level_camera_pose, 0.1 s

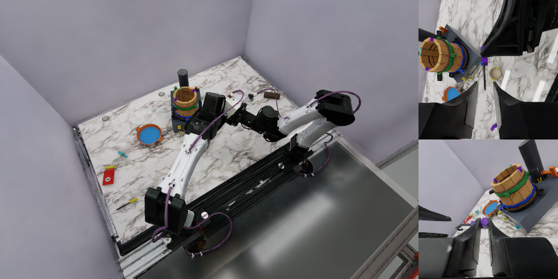R 52 721 591, -87 -19 46, 28 58 76, 13. L 17 685 522, 26 62 74, 73 38 -57, 27. Camera 940, 0 85 53, 100 0 0
R513680398413481546528558576013 L504671380526562574573538443027

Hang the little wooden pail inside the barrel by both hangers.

R513680398413481546528558576000 L504671381525561575573539444028
